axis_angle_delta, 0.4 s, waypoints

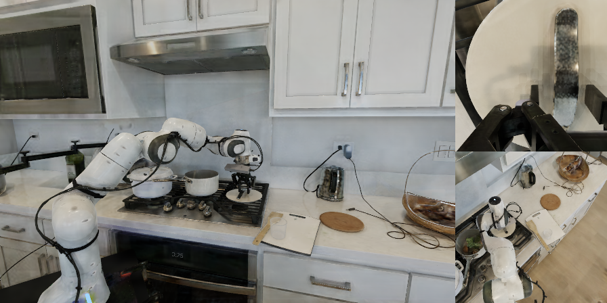R 767 117 79, 8 4 -100, -45 89 0, 49. Camera 54 -817 515, 54 83 -18, 84 -55 -1

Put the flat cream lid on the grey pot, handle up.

position: 0.1 0.0 0.0; rotation: 0.10 -0.96 -0.25 0.1; gripper: 1.0
